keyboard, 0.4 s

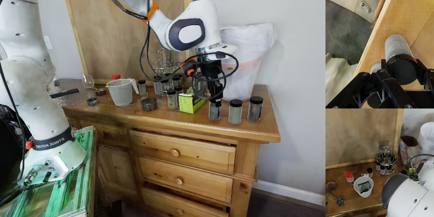R 178 288 595, 17 99 0, -1 0 100, 44. Camera 373, -5 44 89, 99 11 0

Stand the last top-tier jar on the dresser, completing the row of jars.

> d1 x40
